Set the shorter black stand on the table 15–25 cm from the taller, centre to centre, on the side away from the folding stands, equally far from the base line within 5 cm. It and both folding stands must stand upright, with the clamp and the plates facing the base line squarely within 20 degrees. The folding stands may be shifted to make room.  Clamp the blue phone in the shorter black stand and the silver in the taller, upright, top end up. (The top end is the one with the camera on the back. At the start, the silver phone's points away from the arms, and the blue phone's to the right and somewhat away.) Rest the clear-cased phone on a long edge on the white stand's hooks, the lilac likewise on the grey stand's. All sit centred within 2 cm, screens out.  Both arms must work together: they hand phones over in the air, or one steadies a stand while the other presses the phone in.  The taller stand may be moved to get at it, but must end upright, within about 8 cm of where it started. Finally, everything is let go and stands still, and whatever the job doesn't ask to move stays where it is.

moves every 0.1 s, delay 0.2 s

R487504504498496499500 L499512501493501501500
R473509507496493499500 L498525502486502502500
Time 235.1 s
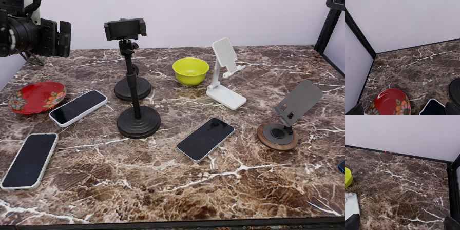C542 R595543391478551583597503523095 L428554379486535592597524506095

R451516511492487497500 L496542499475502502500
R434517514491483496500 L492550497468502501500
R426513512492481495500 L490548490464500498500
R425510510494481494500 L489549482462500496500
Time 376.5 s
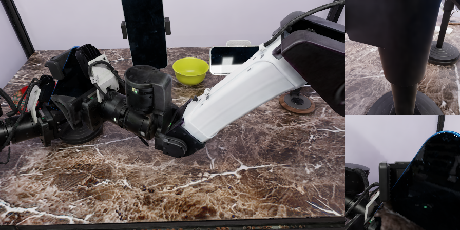C542 R446571350413491549549503587085 L441598362575523562564501423016

L506504492499505501490
L506504492499505501490
R501500501 L506504492499505501490
R501502502498501499500 L506504492499505501490
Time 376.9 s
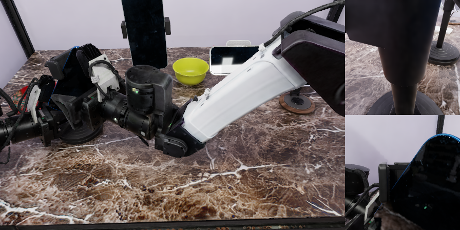C542 R446571350413491549549503587085 L441598362575523562564501423016

R501503503496502499500 L506504492499505501490
R501504504495503499500 L506504492499505501490
R500506503493504498500 L506504492499505501490
R500508504492505497500 L506504492499505501490
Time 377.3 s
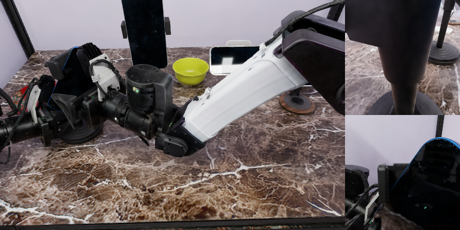C542 R446570350413491549549505587085 L441598362575523562564501423016

R500508504491506497500 L506504492499505501490
R499507502491506497500 L506504492499505501490
R497505500490506498500 L506504492499505501490
R497504500490506498500 L506504492499505501490
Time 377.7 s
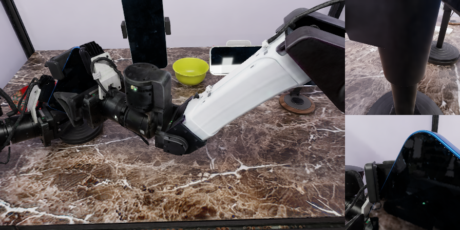C542 R447572352415495553552509585085 L441598362575523562564501423016

R496501500490506499500 L506504492499505501490
R494498498491505499500 L506504492499505501490
R492493496491505500500 L506504492499505501490
R491490495491505501500 L506504492499505501490
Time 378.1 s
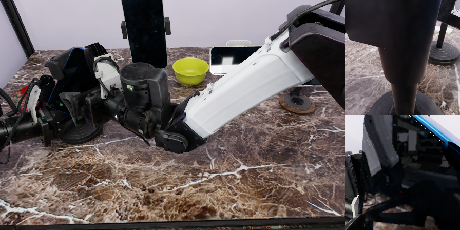C542 R448575354419502558558515580085 L441598362575523562564501423016

R492489495492505501500 L506504492499505501490
R493489496492505501500 L506504492499505501490
R493489496493505501500 L506504492499505501490
R493488497493505502500 L506504492499505501490
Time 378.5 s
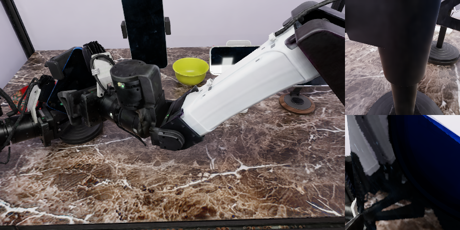C542 R448575354421507561561521576085 L441598362575523562564501423016

R493487497494505502505 L506504492499505501490
R493485498495504502505 L506504492499505501490
R493483497497503502500 L506504492499505501490
R493482497498503503500 L506504492499505501490
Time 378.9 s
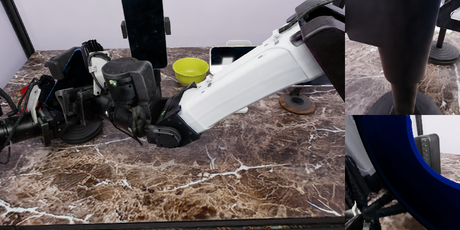C542 R447575354423511563564525573088 L441598362575523562564501423016

R493480496499502504500 L506504492499505501490
R493479496500502504500 L506504492499505501490
R493480496501501504500 L506504492499505501490
R493481496501501503500 L506504492499505501490
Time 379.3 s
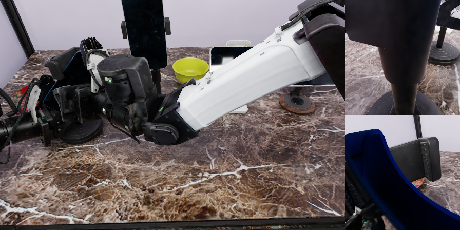C542 R447574354424513564565528571090 L441598362575523562564501423016

R493482496501501503500 L506504492499505501490
R494483496501501503500 L506504492499505501490
R493483496 L506504492499505501490
R493482495 L506504492499505501490
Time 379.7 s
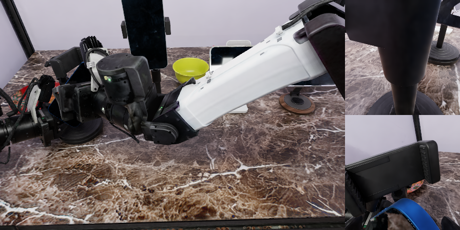C542 R447574354425512564565528571090 L441598362575523562564501423016

R493484495 L506504492499505501490
R495492494 L506504492499505501490
R497498495 L506504492499505501490
R499502497 L506504492499505501490
